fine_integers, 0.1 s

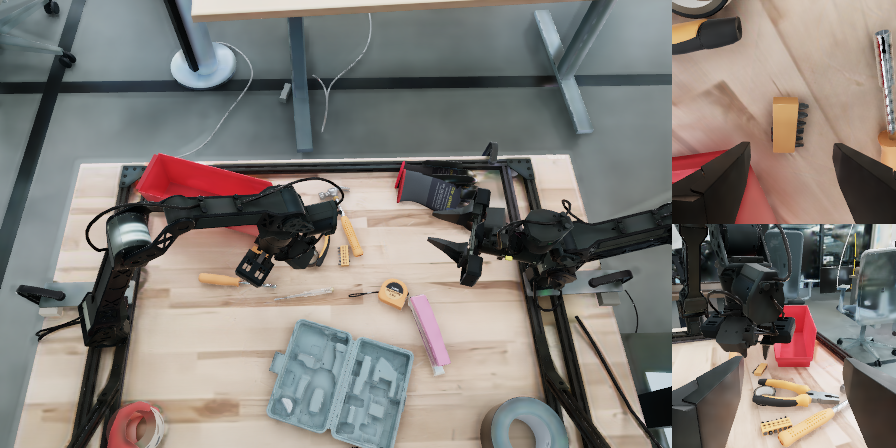R 66 -204 198, 37 93 -1, 93 -37 -3, 51. L 125 132 58, 18 25 -95, -81 58 0, 47. Camera -323 53 1052, 44 -7 -89, -14 -99 1
6583,-20434,19754,-14948,-9842,-14585,5060,12475,13249,5771,-13052,25403,2117,4744

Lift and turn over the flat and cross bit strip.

6492,-20094,19737,-14991,-10108,-14757,4976,12504,13249,5314,-13055,25424,2145,4582
